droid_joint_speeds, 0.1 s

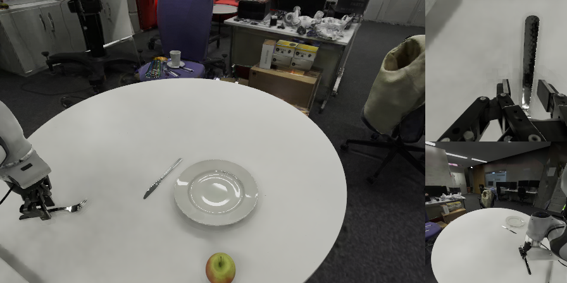R joints 29 15 -3 -166 6 182 67, 293 138 25, 0 0 -100, 73 69 0, 40. Camera 156 -454 610, 68 37 -63, 49 -87 2

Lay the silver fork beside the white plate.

[0.01, 0.00, 0.00, 0.00, 0.01, 0.00, 0.00, 0.55]
